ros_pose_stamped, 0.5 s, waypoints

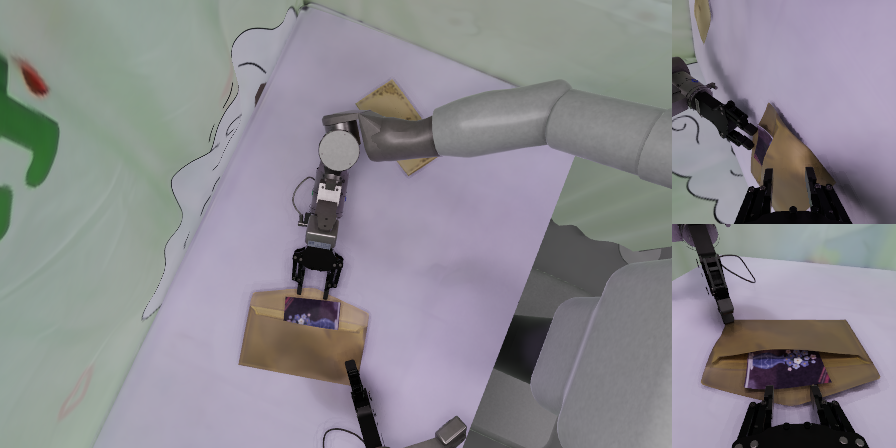R 434 68 16, -21 89 -39, 97 23 1, 39. L 311 172 37, 53 -63 -58, -36 45 -82, 35. Camera 390 68 939, 6 -13 -99, -91 -40 0
right_pose: {position: {x: 0.4339, y: 0.0681, z: 0.0156}, orientation: {x: -0.515, y: -0.656, z: -0.343, w: 0.432}}
right_gripper: {position: 0.0395}
left_pose: {position: {x: 0.3109, y: 0.1724, z: 0.0368}, orientation: {x: -0.299, y: 0.836, z: -0.432, w: 0.161}}
left_gripper: {position: 0.0347}

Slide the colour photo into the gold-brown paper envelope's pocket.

right_pose: {position: {x: 0.4257, y: 0.0879, z: 0.0120}, orientation: {x: -0.517, y: -0.657, z: -0.339, w: 0.432}}
right_gripper: {position: 0.0404}
left_pose: {position: {x: 0.3080, y: 0.1724, z: 0.0337}, orientation: {x: -0.301, y: 0.837, z: -0.428, w: 0.156}}
left_gripper: {position: 0.0357}
